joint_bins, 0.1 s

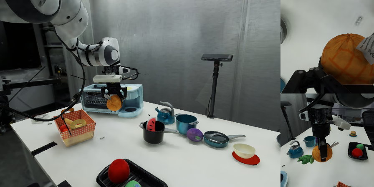R joints 4 26 21 -99 -10 123 0, 607 253 182, -1 1 -100, -48 87 2, 76. Camera 116 -404 468, 70 66 -27, 67 -74 -5

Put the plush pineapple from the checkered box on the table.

128 133 127 128 126 133 128 105
